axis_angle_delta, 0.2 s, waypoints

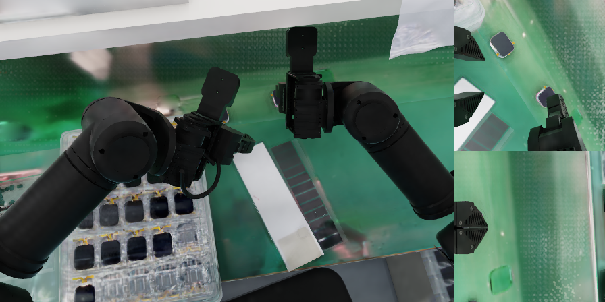R 538 -198 49, 58 -18 -80, -29 -96 1, 0. L 453 -37 85, 35 -35 -87, -70 -71 0, 45. Camera 174 68 753, 35 -12 -93, -32 -95 0

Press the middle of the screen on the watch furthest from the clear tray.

right position: -3.6 -4.4 1.3; rotation: -0.27 -0.52 -0.81 16.7
left rotation: 0.44 0.66 -0.61 0.1; gripper: 4.5
